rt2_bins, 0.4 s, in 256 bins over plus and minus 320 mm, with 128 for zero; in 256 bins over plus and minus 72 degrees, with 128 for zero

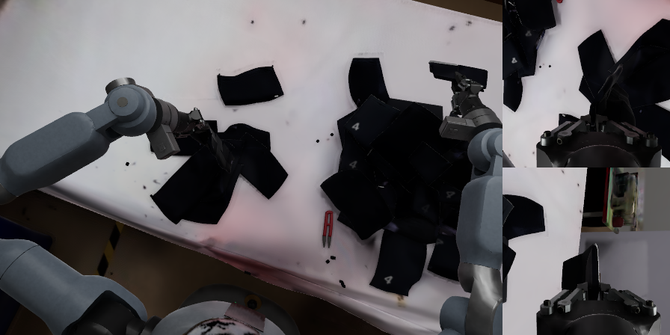R 863 -304 346, 87 24 -42, 41 12 91, 16. L 489 263 328, 42 -24 -87, -58 67 -47, 9. Camera 131 -2 1228, 31 12 -94, 37 -93 0

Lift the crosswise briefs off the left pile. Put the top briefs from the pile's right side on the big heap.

0 128 128 128 128 128 128 255 128 128 128 128 128 128 255
